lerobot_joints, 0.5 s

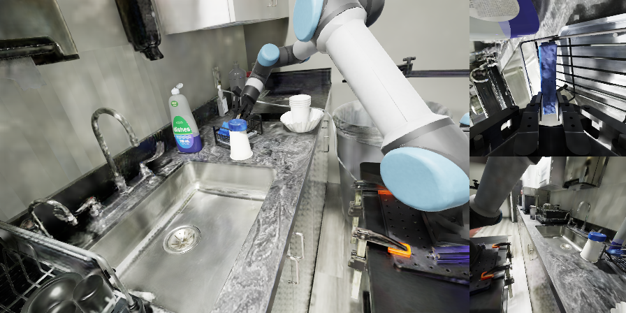R joints -231 -41 60 -71 -47 -36, 650 -319 98, 24 78 -58, -39 -47 -79, 17. Camera 275 530 421, 39 -80 -46, -92 -36 -15
{"j1.pos": -230.7, "j2.pos": -40.6, "j3.pos": 60.0, "j4.pos": -71.1, "j5.pos": -47.2, "j6.pos": -35.7, "grip.pos": 20}

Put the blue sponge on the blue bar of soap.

{"j1.pos": -233.5, "j2.pos": -41.8, "j3.pos": 54.3, "j4.pos": -59.4, "j5.pos": -44.4, "j6.pos": -42.5, "grip.pos": 5}
